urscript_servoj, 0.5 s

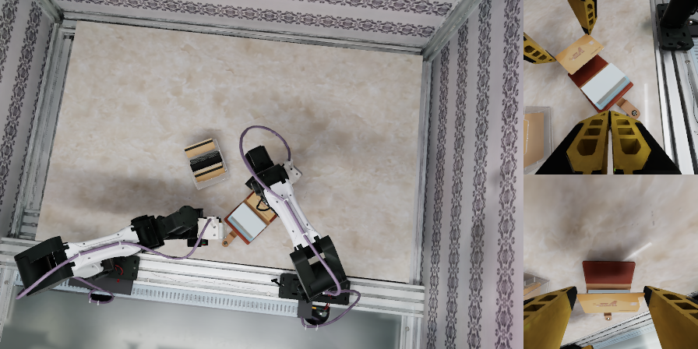R joints 31 97 67 -61 -1 68, 241 -151 73, -3 -1 -100, -60 -80 2, 84. L joints -59 79 32 3 13 18, 140 -19 80, 16 -72 -68, -99 -14 -9, 0. Camera 55 -150 1451, 18 2 -98, 11 -99 0
servoj([0.5380, 1.6858, 1.1664, -1.0688, -0.0144, 1.1860]) # right
rq_move(24) # right
servoj([-1.0216, 1.3748, 0.5578, 0.0570, 0.2196, 0.3107]) # left
rq_move(255) # left

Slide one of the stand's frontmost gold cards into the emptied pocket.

rq_move(36) # right
servoj([-1.0989, 1.5653, 0.6266, 0.2420, 0.1110, 0.2485]) # left
